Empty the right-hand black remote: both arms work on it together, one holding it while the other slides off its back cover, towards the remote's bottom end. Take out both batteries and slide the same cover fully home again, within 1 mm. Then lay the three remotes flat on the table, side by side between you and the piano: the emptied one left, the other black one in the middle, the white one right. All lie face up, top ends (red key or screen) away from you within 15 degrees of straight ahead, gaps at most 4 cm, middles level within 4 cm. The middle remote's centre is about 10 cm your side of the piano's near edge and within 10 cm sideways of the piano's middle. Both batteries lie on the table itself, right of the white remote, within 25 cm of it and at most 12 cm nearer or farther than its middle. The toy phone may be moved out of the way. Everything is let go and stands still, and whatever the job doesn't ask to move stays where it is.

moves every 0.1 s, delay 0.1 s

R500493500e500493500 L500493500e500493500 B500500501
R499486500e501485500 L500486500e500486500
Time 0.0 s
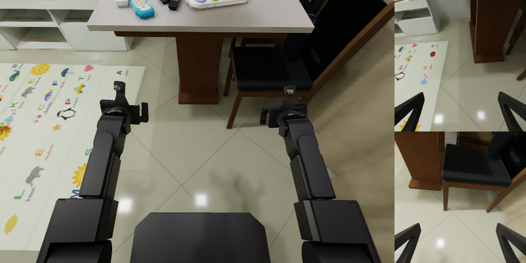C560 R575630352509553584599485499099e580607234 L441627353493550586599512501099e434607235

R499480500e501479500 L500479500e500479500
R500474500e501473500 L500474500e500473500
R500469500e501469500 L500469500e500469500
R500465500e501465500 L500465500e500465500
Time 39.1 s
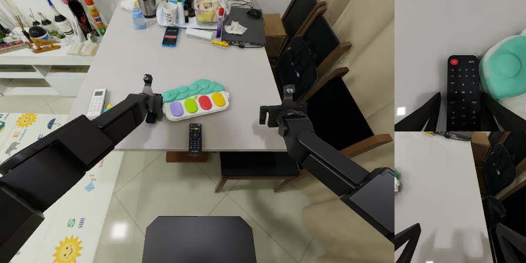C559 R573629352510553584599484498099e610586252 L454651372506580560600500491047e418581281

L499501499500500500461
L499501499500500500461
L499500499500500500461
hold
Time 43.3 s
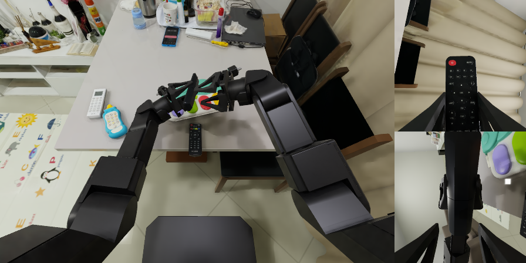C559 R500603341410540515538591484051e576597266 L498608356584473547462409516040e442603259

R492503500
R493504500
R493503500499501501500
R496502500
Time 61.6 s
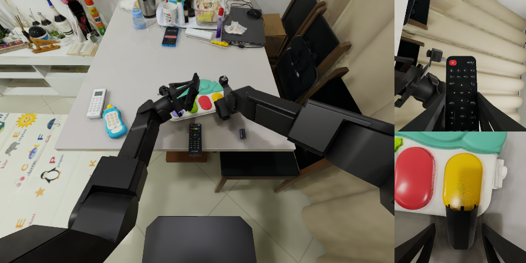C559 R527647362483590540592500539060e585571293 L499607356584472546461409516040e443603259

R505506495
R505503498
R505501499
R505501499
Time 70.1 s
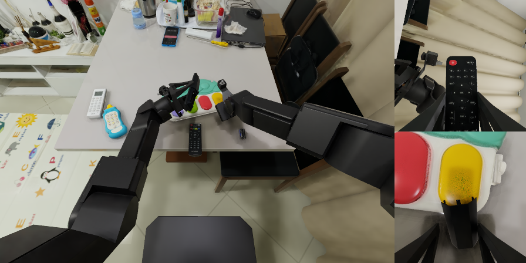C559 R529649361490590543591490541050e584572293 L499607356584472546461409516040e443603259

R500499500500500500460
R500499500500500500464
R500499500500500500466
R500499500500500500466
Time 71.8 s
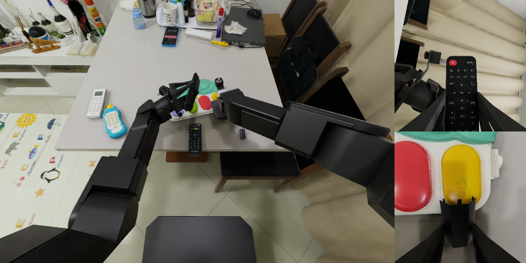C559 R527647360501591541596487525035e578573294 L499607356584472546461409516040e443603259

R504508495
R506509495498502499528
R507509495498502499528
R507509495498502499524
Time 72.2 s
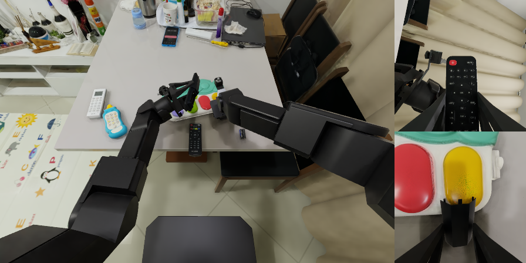C559 R526647360501591541596488525046e577573294 L499607356584472546461409516040e443603259

R506509494498502499506
R505507495
R503503497
hold
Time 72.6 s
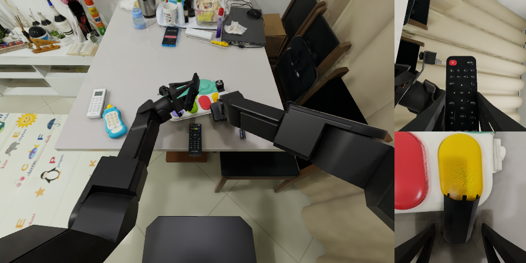C559 R527650358502592540596487524061e577574293 L499607356584472546461409516040e443603259

R501499501499498503500
R500499501497496506500
R505499502496496507500
R512498505497497507500
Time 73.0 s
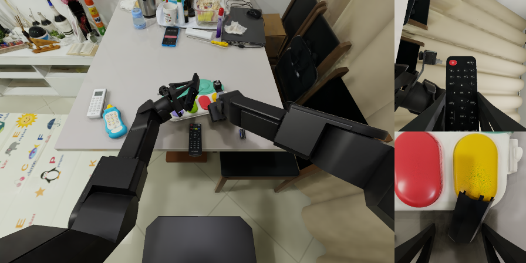C559 R523650357493593536595495530061e578574293 L499607356584472546461409516040e443603259

R516497507
R514497507
R505496505
R504495504
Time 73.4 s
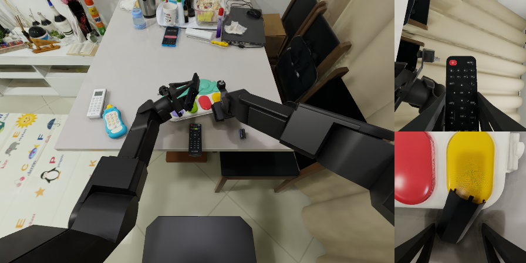C559 R526651358489594533595500531061e581574292 L499607356584472546461409516040e443603259

R504495504
R503495504
R503496503
R503497503
R503497502
R502497502
R501497502
R499497502
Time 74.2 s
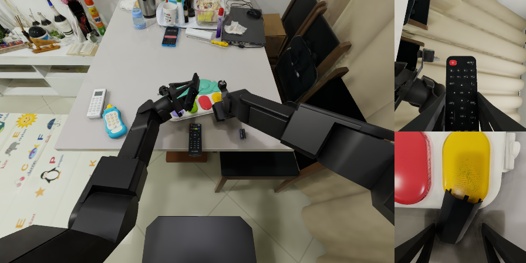C559 R527651358489594534595500531061e581574292 L499607356584472546461409516040e443603259

R500497502
R500497501
R499498501
R499498500
R500498500
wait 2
R502499501500500499495
R503498502500500499495
R504498503500500500491
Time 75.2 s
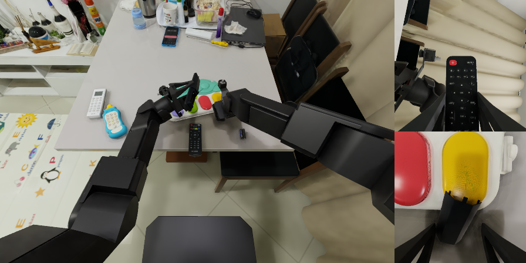C559 R527650359489593534595500531058e581573292 L499607356584472546461409516040e443603259

R505499503500500500494
R506501501500501499489
R505501501500501499491
R503500501500500499495
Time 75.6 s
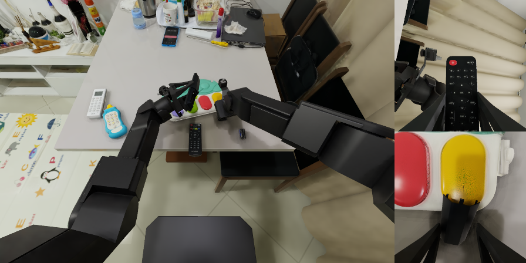C559 R527650359489593534595500532045e582573293 L499607356584472546461409516040e443603259

R503500501
R504500501
R503500500
R502500500
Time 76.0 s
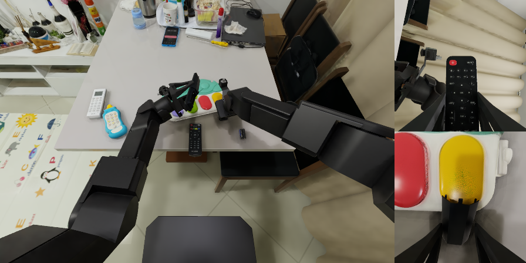C559 R528650359489593534595500531042e582573293 L499607356584472546461409516040e443603259

hold
hold
hold
hold
R499499500500500500460
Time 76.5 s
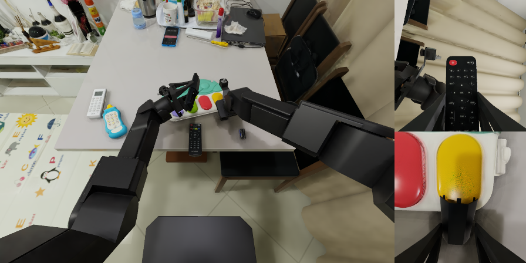C559 R528650359489593534595500531042e582573293 L499607356584472546461409516040e443603259

R500499500500500500460
R499499500500500500465
R500499500500500500465
R499499500500500501465
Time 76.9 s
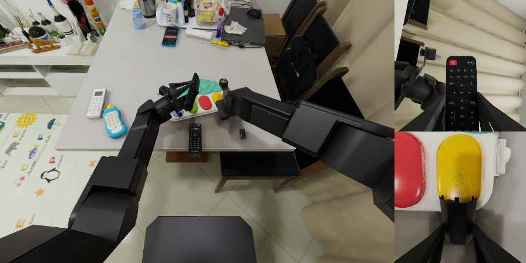C559 R528650359489593534595500531036e583573293 L499607356584472546461409516040e443603259

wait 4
R503489495
R506479491
R506467486499500503490
R500461484498500506490
R488455480495503513490
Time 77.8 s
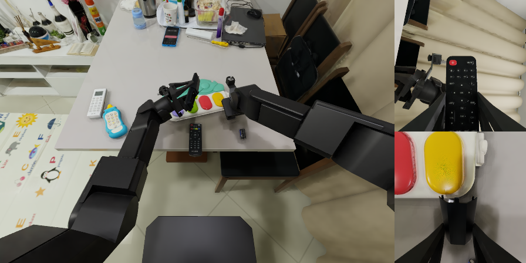C559 R534643356491594532596500527036e589571291 L499607356584472546461409516040e443603259

R483453477493506517490
R477454474490508521490
R473458469486510525490
R472463466485511526490
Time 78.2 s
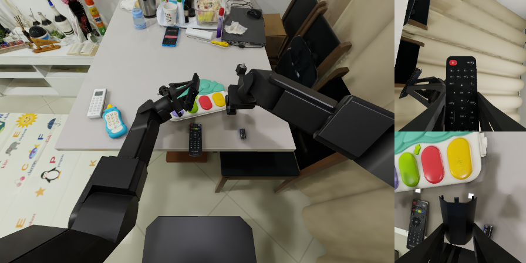C559 R530626349471593521596527511036e597570287 L499607356584472546461409516040e443603259

R473464465485511525490
R474465470488509526490
R472466474490507527490
R472473480492503529490
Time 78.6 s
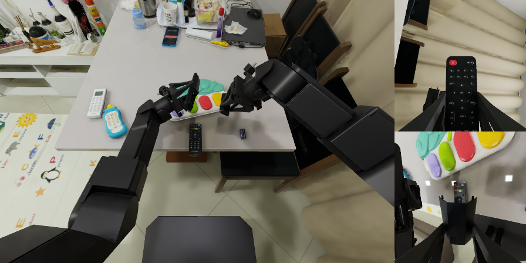C559 R522613338442581510580559485036e599577279 L499607356584472546461409516040e443603259

R468476485497498532490
R470483491498497530490
R475491496498497528490
R477498499498498521490
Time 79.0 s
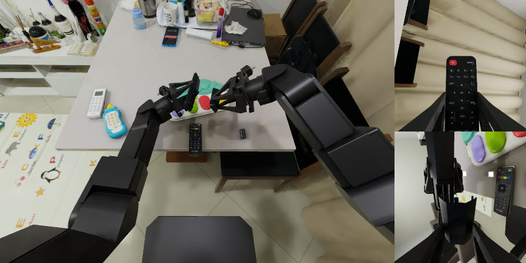C559 R511602335413549505548586486036e596586270 L499607356584472546461409516040e443603259

R478504499497499515490
R479504497497499509490
R481506498497500504490
R484505496
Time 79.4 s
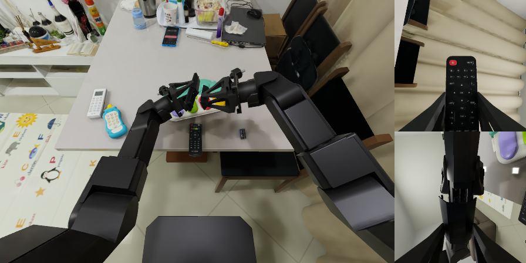C559 R504601336406533503532593485036e589591268 L499607356584472546461409516040e443603259

R485506496
R486505496
R486505495
R489503494
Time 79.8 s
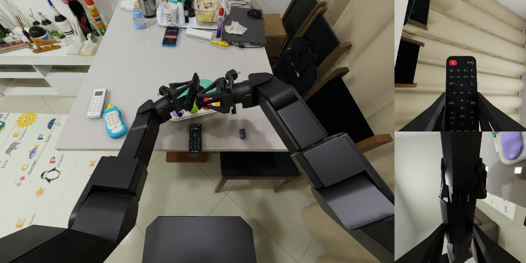C559 R500603337405532504531594484036e586592269 L499607356584472546461409516040e443603259

R492502494
R494502495
R495502495
R495501495
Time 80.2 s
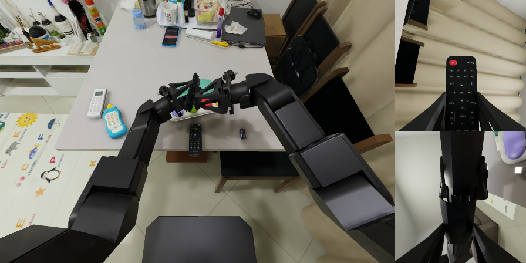C559 R499603337405532504531594484036e585593269 L499607356584472546461409516040e443603259

R497501496
R498501497
hold
hold
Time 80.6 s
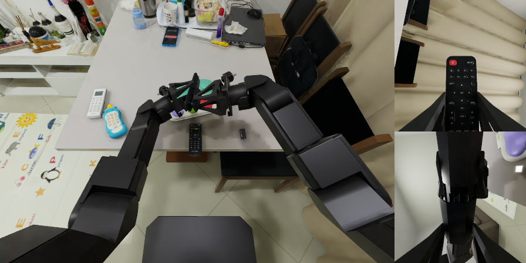C559 R498603336405532503531594484036e584593268 L499607356584472546461409516040e443603259

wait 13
R498500501500498501490
R495501501499497503490
R496502502498498502490
R500500503
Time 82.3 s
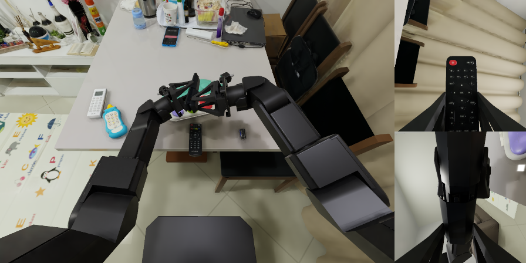C559 R497604335405530501529594485036e584593269 L499607356584472546461409516040e443603259

R502498504
R502497504
R502497504
R502497504
R502497503
R502497503
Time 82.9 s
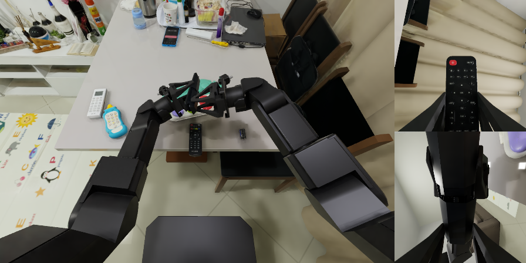C559 R497605335404529500529594483036e583593269 L499607356584472546461409516040e443603259

R501496503
R501496503
R501497502
hold
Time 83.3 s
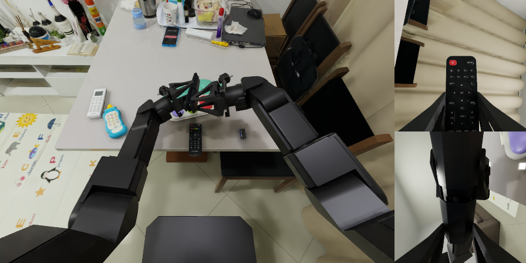C559 R497604336404529500529594484036e583593269 L499607356584472546461409516040e443603259

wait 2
R498500500
R496501501
R495502501
R492501501
R492499501
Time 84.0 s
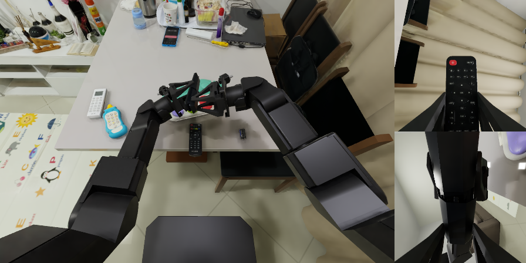C559 R496605336404529500529594483036e583593269 L499607356584472546461409516040e443603259

R494499502
R498500505
R498500506
R498500507
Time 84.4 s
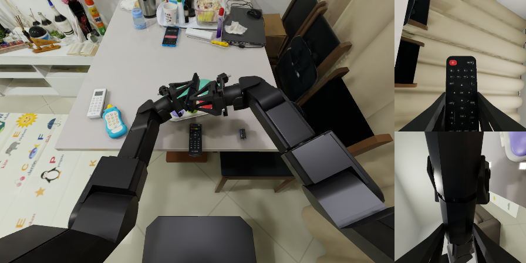C559 R495605337404529500529594483036e582593271 L499607356584473546461409516040e443603259

R499500508
R500500509
R500500508
R500500508
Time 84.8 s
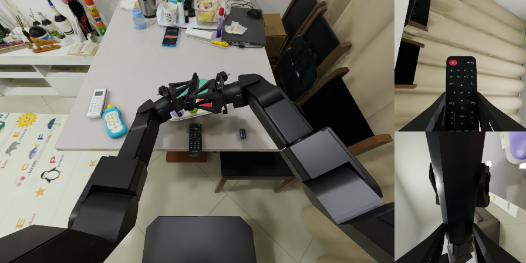C559 R495606339404529498529594484036e581592272 L498607356584473547461409516040e443603259

R500500507500502499490
R500500503501504499490 L501499498
R499499500502505499490 L501499498
R500499498502505499490 L502499497
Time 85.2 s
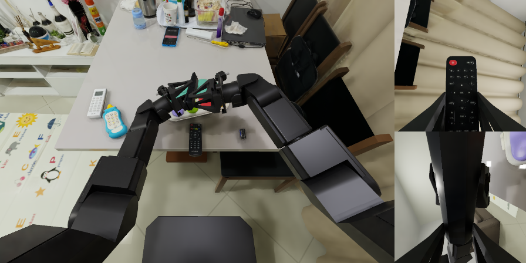C559 R494606339404529499529594484036e580592273 L497607357583473548461409516040e443603259

R501500498501503499490 L503500496
R501500498 L503500497
L502500497
L502500497
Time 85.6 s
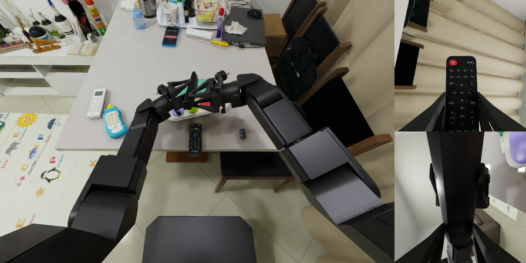C559 R494605340405530502529594484036e580592272 L497607357584473547461409516040e443603259

L502500497
L502500498
L502500498
hold
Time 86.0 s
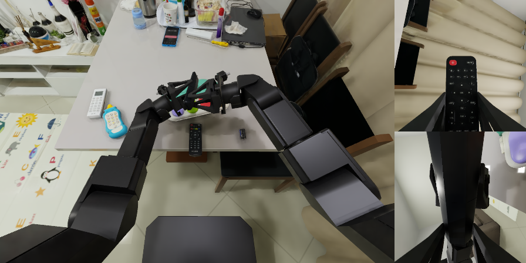C559 R494605339405530503529594484036e580593271 L497607357584473547461409516040e443603259

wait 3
R500498500500500500517
R501499500500500500517
R500498500501500500515
R499499498 L497498503
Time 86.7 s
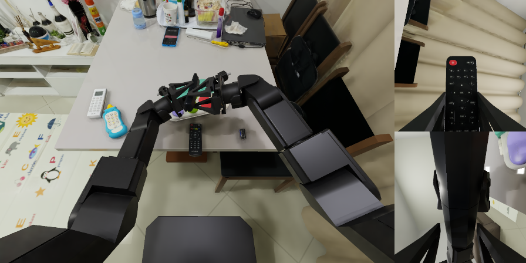C559 R495606340405530504529594484049e580593271 L498608356584473546462409517040e443603258

R499499498 L497497504
R499499498 L498497504
L499498503
R504497500500501499500 L499499502
R509495501501503497500 L499498501
R510494501502503496500 L499498501
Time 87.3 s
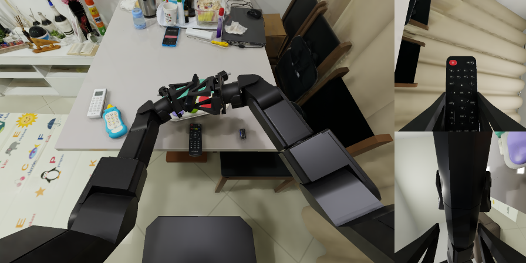C559 R495605340405531505530594484050e581593271 L498608355585473546462409517040e443603258

R509496500502502497500 L499498501
R507497500501502498500 L500498501
R508497501501502498500 L500498501
R510497501501503497500 L500498501
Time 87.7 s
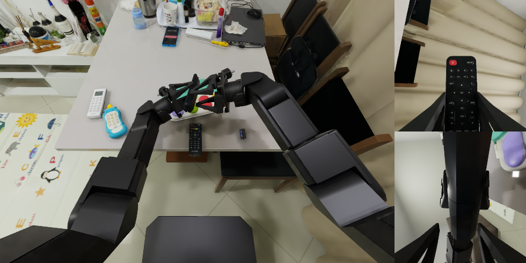C559 R497603340406535508533593485050e583592271 L498608355585473546462409517040e443603258

R512497502501503497500 L499498501
R509496501501502498500 L499497501
R506498501 L500498501
R504499500
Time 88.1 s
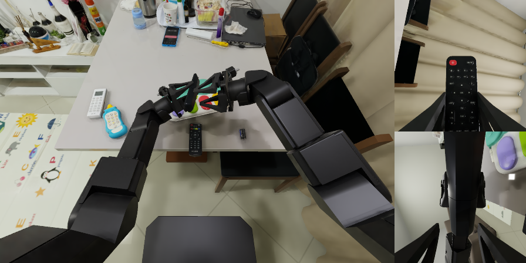C559 R499603340408537511535592484050e585592270 L498608356584473546462409517040e443603258

R503499500
R503500500
R503500500
R503500500
R503500500
R502500500
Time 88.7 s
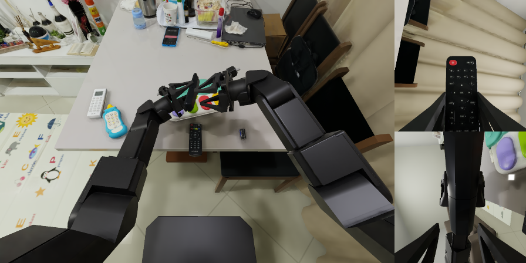C559 R500603340408538511536592484050e585592270 L498607356584473546462409516040e443603259

hold
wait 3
R520497496500501492500 L499499500
R539495491500502485500 L499500499500500502490
R552493493506502480500 L498504496501500509490
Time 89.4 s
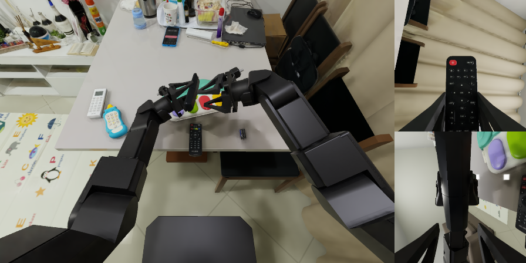C559 R505604340411545513542589481050e589591269 L498607356584473546462409516040e442603258

R550494495509501477500 L497507493502500515490
R547497498512499475500 L491509488504500523490
R549496505516499472500 L490515483504501529490
R553497509516500470500 L490515479505501531490
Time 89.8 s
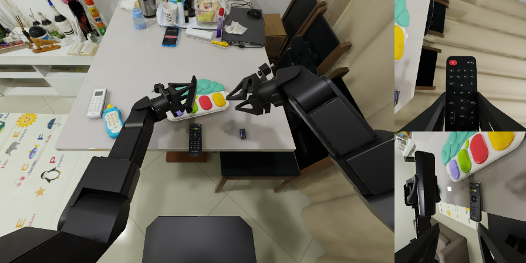C559 R529607338434571523571570488050e605582267 L496612355588494547486402514040e437603257

R551499508516500470500 L491514480506501533490
R551501508516500470500 L493511479506502533490
R551503506516500470500 L493511479505502533490
R552503507515501469500 L494510478506502532490
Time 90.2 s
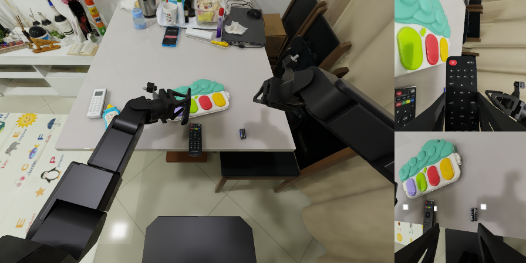C559 R553609341472585544595532498050e617570266 L491621350580535549535407509040e425601254

R552504507514501470500 L496511478506502532490
R527500505508499483500 L497512477505503532490
R507499501501499496500 L497512477504503531490
R497495505 L496512480505502532490
